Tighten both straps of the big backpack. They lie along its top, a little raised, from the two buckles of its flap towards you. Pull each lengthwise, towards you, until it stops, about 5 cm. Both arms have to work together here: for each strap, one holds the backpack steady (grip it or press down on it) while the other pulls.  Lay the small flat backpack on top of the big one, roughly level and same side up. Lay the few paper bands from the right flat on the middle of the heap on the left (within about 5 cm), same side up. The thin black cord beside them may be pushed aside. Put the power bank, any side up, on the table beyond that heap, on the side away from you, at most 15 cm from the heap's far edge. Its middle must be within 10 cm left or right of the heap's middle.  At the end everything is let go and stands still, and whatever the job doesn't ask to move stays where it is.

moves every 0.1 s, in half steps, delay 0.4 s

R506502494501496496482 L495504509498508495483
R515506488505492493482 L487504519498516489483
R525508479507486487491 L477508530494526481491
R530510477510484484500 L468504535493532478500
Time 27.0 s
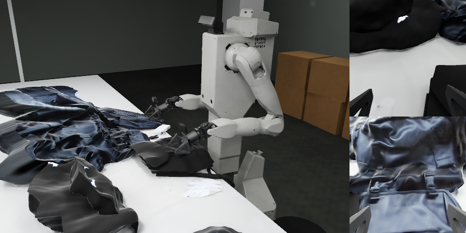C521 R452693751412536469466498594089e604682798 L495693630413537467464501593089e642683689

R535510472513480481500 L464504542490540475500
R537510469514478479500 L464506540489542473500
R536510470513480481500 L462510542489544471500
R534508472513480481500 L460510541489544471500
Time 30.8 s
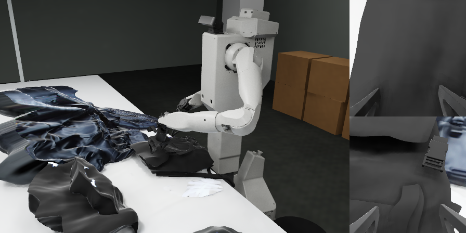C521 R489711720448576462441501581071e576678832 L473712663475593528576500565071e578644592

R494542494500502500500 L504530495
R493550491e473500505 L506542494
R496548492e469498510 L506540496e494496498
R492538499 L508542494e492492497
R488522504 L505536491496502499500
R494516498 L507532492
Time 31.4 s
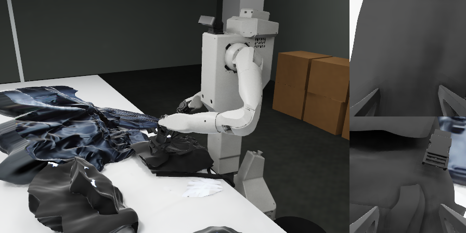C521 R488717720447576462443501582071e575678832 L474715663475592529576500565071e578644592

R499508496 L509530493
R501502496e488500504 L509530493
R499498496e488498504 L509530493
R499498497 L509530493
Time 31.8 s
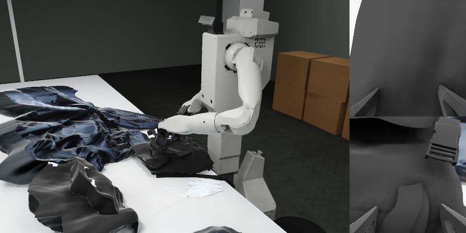C521 R487724720447576463443500582071e571678833 L473717663475592531577499564071e577643592

R496496499 L509530493
L509530493
L509530493
L511530493
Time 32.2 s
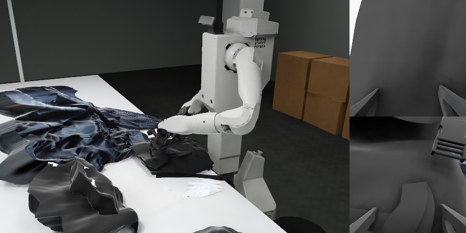C521 R488725719447576462442500582071e570678834 L473717663475592531577499564071e577643592

R501500498500502500494 L509530493
R503500499500500500494 L509530493
R503500499500500500488 L511530493
R500500500500500500488 L509530493
R500500500500500500488 L509530493
R499500504501502503488 L511530493
R507500509501502503494 L509530493
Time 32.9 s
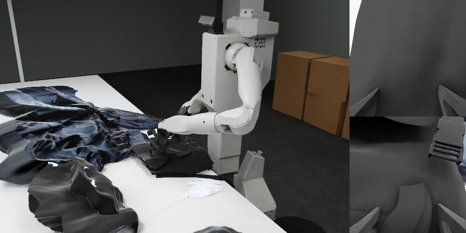C521 R487725719447576463443500582063e570678834 L473717663475592531577499564071e577643592

R517500512502500501494 L511530493
R529500521502500501494e509482529 L512530491e493492495
R536498524502500501504e513478534 L509530493e491488495
R527498520 L510528491
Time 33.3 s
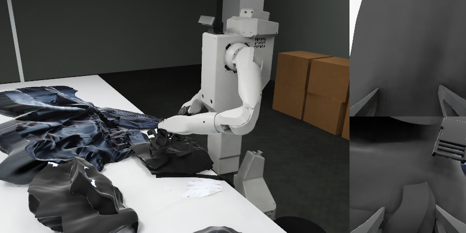C521 R488725719447576462443501582054e570677834 L473717663475592531577499564071e577642592

R524498515 L512530491
R525498513 L512530491
R524498515 L512530491
R521498514 L512530491e493490495
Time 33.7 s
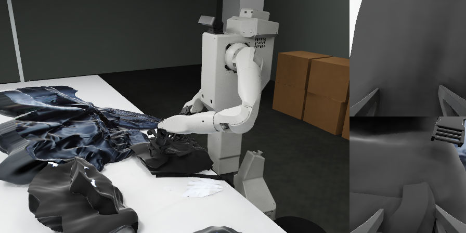C521 R493725722447576463443501582053e572675838 L473717663475592531577500563071e576641591

R514498509 L512530490e491486495
R513498507 L510528489494498498500
R514498509 L510528491
R516498510 L512530490
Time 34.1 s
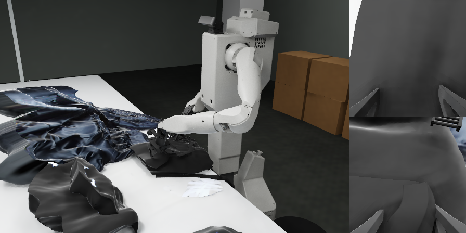C521 R496725724447576463443501582053e574673840 L473717663474591531577500564071e575640591

R516498510e521492506 L512530490
R511498506e518496502 L512530490e494492498
R512500502 L513530488494498498500e494492498
R508498501 L512528485492500497500
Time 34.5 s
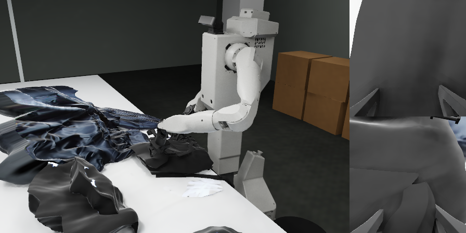C521 R498725726447576463443501582053e575672842 L473717663474591531577500564071e574638590

R508498501 L512530485493498495500
R508498501 L512530485493498495500
R508498501 L514530486493498495500
R508498501 L514530486492498497500
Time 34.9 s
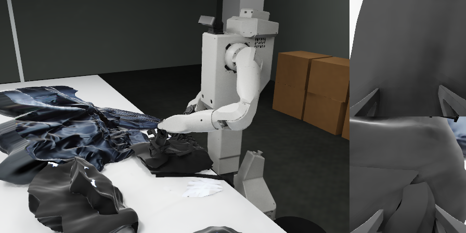C521 R498725726446576463444501583053e577671842 L473717664474591532577499564071e573637589

R508498501 L514530486492498497500
R508498501502500501519 L514518486491508497500
R508498501502500501519 L514506486488516498500
R509500499499498497513 L513484488484528496500
R507504498 L512464490482536496500
R493486495 L515454495484544498500
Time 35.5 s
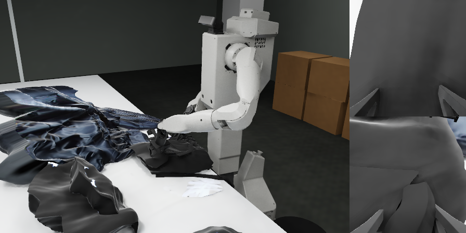C521 R498724727445575464444499583058e577671842 L473717664474591532578500562071e572635589

R484470492 L509446499483548505500
R466450477500498500500 L517452506485550505500
R449438465500496500500 L528466510483548505500e498484495
R430440445500490500500 L543484511484548503500e510504497
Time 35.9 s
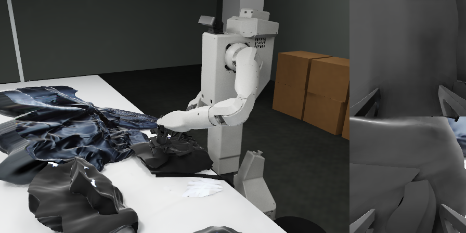C521 R500724726447576463443500582071e577671842 L477716663484595528590502545071e568630587

R419450435503486499500 L562506518487548502500
R413464428503482497500 L580518520487548495500
R411470423504480495500e336516454 L569508516485548499500e515510499
R410480419506478494500e292490470 L550494516486548503500e519518500
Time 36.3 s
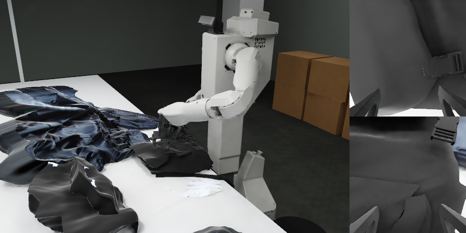C521 R493715722450578463439499580071e571675837 L482707664489598519599510506071e565622585

R401488414509474493500e260468471 L555502518488548504500
R386500415513472494500e245452466 L578518519487544495500
R377504405513470494500e235440452 L564510517488540498500e520522503
R379508406513470492500e245432447 L532496511490534503500e523530506
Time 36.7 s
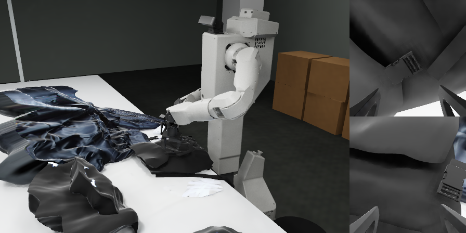C521 R484711709457580459432501573071e556680828 L494709666495599511595508471071e567623584

R377512409513472492500e258428441 L528500512494528504500
R382510420513476494500e277424446 L545514510495520496500
R391508431512478496500e294422452 L528506506497512497500e525530507
R403504446510484497500e328430459 L501496503497506503500e521528507
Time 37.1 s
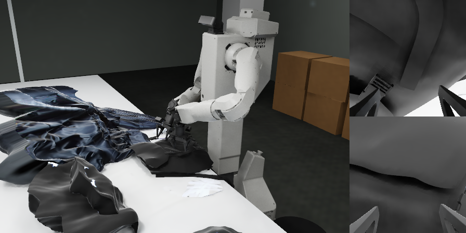C521 R477712702463582457426501567071e537679825 L505710669497600503584504445071e569625585

R414498461509488499500e363440468 Le515518505
R427494474506492500500e394450477 L518510504
R442492484504496501500e425462484 L506502502
R457488491e457478491
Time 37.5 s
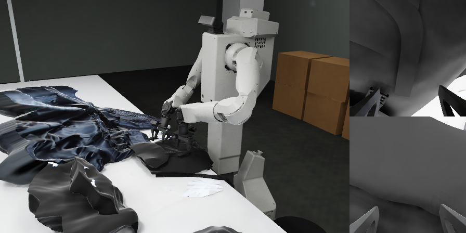C521 R472715694469585457420501560071e521674821 L509711670497600500578502437071e572629585

R473492499 L497496501
R496498501
hold
hold
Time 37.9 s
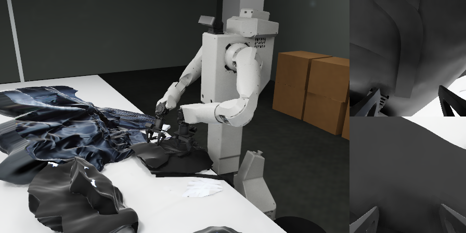C521 R463714691471586459418500557071e508669818 L512713670499600499577500437071e574631586

hold
R499506502 L495510502
R501512504 L492522506500498500500
R503520510e475474517 L492538510e510544520
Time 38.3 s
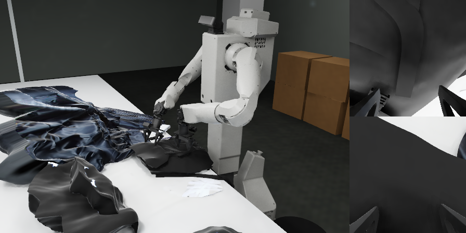C521 R462714691470586459418499557071e507668818 L512713670499600500577500437071e573631586

R503528514e467466520 L493550514503498499500e514556526
R498522516 L504556512e519554524
R498524516 L516556508
R501526515e478476509 L511536504
R502528518e471470511 L499520502
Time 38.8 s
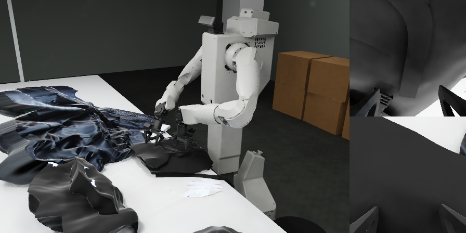C521 R463716691470585457418500558071e505666819 L508716671497600500578502438071e574634588

R500526517505500498500 L496510501e508514507
R500524517505500498500 L497506501e508514507
R500526517507500498500 L503506503
R500526517507500498500 L508508503
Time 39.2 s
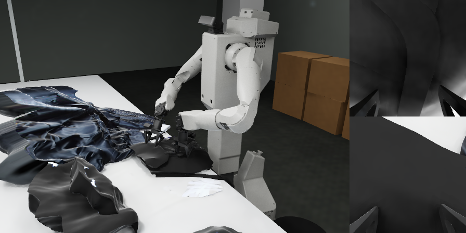C521 R463716691469584455418501558071e501662821 L511724672500600500579500438071e576640591

R500526517507500498500 L504506501
R500526517507500498500 L504506501
R503526516507500498500 L504504501
R500526517507500498500
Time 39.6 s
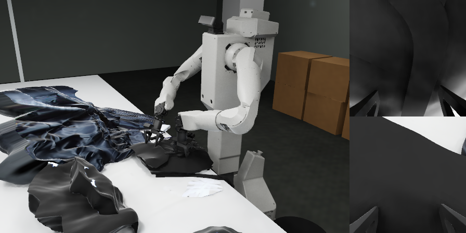C521 R463716691470584455418501557071e499660822 L510724672499600501579501438071e577642591

R500526517507500498500
R500526517507500498500
R502530518507500498500 L500500500500500500494
R502534518507500498500 L500500500500500500494
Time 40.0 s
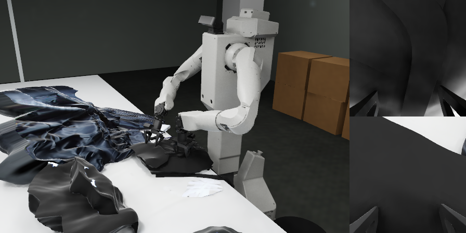C521 R463716691470584455418502557071e499660822 L510724672500600501579501438071e577642591

R503532516507500498500 L500500500500500500488
R503532516507502498500e491492501 L500500500500500500488
R502532518507502498500e491492501 L500500500500500500488
R500530517509500499500 L500500500500500500488
R502532518507500498500 L507500509500500500488
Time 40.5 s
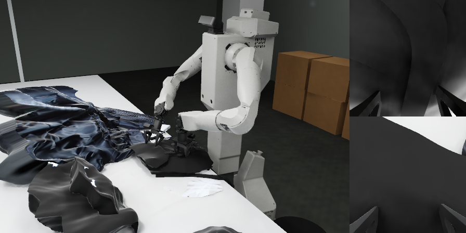C521 R463716691470584454418502557071e498660822 L510724672500600501579501438063e577642591

R502532518507500498500 L515500518500500500488
R502532518508500496500 L528502529500500500494
R502532518508502496500e481482500 L536502541501502498494e512526513
R502532518509502499500e477478500 L530502534503502499494e514524514
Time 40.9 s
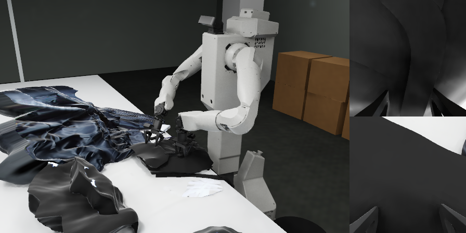C521 R463716691470584454418502557071e497658822 L511724672500600500579500438047e577642591

R500530517509500499500 L530504534503500497504
R500532519509500499500 L527502531
R501532520507500498500 L525502530
R501532520507500498500e489486502 L524502528
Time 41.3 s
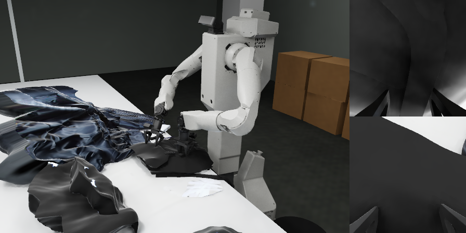C521 R463716691470584454418502557071e495657822 L513724675498600498579500438047e578644592

R502532518507502498500e485484501 L520502522
R500530519507502498500 L518502521
R499532521509502499500 L518502521e509516510
R502532518507500498500 L518502521e511518510
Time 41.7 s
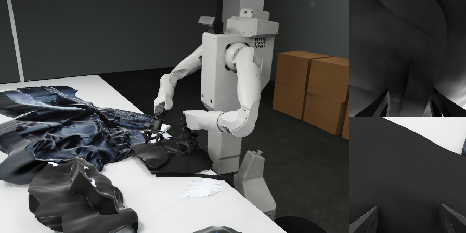C521 R463716691470584454418501557071e493655822 L517724678499600498579500438047e579646594

R502532518507500498500 L521502525
R502532518508500496500e492492499 L517502519
R504532518508502496500e492492499 L512502515
R500530519507502498500 L512502515
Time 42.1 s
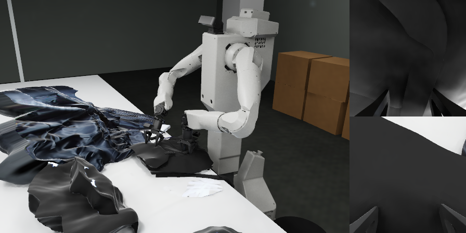C521 R463716691470584454418501557071e491652822 L519724680499600498579499438047e579648595

R501532520509502499500 L512502515
R502532518509500499500 L512502515
R502532518509500499500 L512502515
R501532520509500499500 L512502515
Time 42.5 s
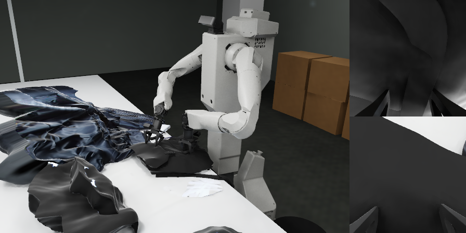C521 R463716691470584454418502557071e489651821 L519724681499600497579499438047e580649595

R501532522509502499500 L512502515
R501514520506504500519 L512502515503502499520
R502494518506506502519 L512502515503502499520
R507462517502508501511 L510502512503502499513
R511434517499510502500
R497430544495514507500 L493476495
R482442574493516508500 L491454495
